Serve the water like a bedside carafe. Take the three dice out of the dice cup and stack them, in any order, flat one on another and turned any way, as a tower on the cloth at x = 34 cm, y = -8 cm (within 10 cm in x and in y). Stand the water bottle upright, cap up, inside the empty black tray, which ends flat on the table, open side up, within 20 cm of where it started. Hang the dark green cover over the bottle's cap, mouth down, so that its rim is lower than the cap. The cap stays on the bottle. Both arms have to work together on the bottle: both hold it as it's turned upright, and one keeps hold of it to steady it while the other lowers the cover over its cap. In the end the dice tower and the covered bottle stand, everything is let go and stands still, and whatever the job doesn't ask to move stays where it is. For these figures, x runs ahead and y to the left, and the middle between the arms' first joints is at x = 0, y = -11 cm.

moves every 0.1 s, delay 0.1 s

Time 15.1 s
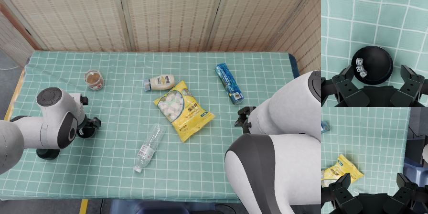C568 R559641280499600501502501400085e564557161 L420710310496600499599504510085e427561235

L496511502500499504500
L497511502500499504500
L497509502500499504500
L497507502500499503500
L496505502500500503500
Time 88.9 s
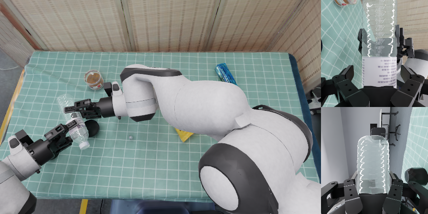C568 R418665311402499483499600500051e543584263 L430667300567529568525404515085e428550203

R500501498 L499496498
L499496498
L499496498
L499496498
L499496498
L499496498501500500460
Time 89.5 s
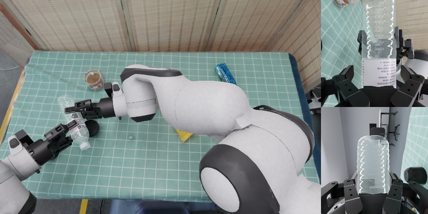C568 R419666311402500482500600500051e543584262 L430667300567529568525404515085e428550203

L500496498500500500460
L500497497500500500460
L501499497500500500460
R500500500 L502498497500501499460
L503499498500501500460
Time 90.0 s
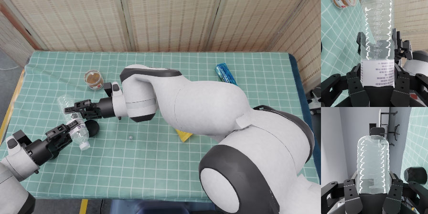C568 R418666311402500482500600500051e543584262 L429666300566528569525404515053e428550203

R500502501496500498490 L503499498497501498460
R500503501494500497490 L503499499494501497460
R500505502488500494490 L502497500489501494460
R499506503484500492490 L502495500484501492490
R499506504480500490490 L501493502479502490490
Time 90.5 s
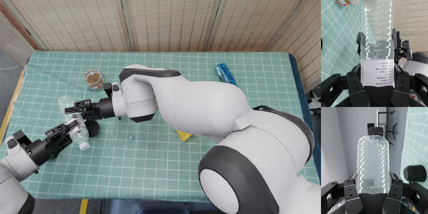C568 R418666310402502482503600494051e543583262 L429666300567529569521404520052e429550202

R499506505478501488490 L501492504477502489490
R500507506477501488490 L501492506476503488490
R500508507476501487490 L501493508475502488490
R500508507476500488490 L500493509475502488490
R500509507476500488490 L500494510475502488490
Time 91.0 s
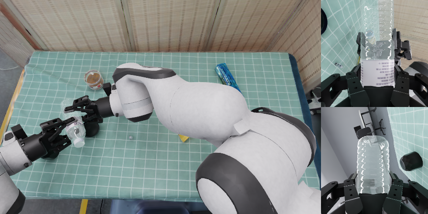C568 R418668310403513480519593468051e541581259 L428663300572535560506411545052e429549201

R500509507476501487490 L499495511475503488490
R500510507476501487490 L499496511475503487490
R500512508476501487490 L498498512475503486490
R500514508476501486490 L498500513475504486490
R500516508476502486490 L497503514475504486490
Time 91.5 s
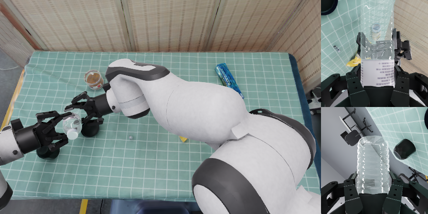C568 R419669309406522474533575443051e539580258 L428660302577539550492428569052e429550203

R500518507475502486490 L496506514475504486490
R499523506475502487490 L496511514475504486490
R499526506475502487490 L495515514475504486490
R498531505475501487490 L494520515475503486490
R497534505474501488490 L493525516474503486490
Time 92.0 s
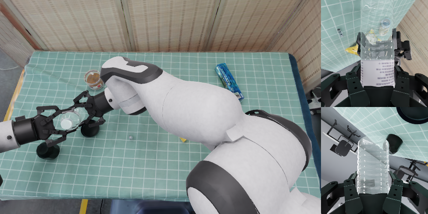C568 R420672309411531467544549425051e537581258 L427660305585537538482452586052e425552212

R496538506474501488490 L492529517474503486490
R495539506474501489490 L491531517474503487490
R494532507480501493490 L492526515481503490490
R494530507483501494490 L493524514483503491490
R495527506485501495490 L494522512485503492490
